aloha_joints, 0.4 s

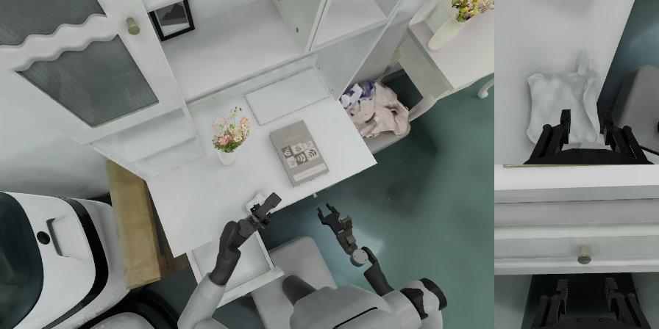R joints -44 11 -3 -109 9 -6 -6, 328 -248 -70, 94 0 -34, 0 -100 0, 41. L joints -51 38 55 -105 -26 67 -44, 423 27 86, 18 -50 -85, -94 -33 0, 33. Camera 354 155 1200, 24 -12 -96, -42 -91 1
[-0.896, 0.656, 0.953, -1.830, -0.450, 1.174, -0.773, 0.46, -0.770, 0.198, -0.050, -1.904, 0.154, -0.111, -0.102, 0.56]

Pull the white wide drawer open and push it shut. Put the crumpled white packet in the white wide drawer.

[-0.895, 0.519, 0.998, -1.706, -0.413, 1.151, -0.721, 0.45, -0.645, 0.193, -0.064, -1.819, 0.159, -0.073, -0.100, 0.54]
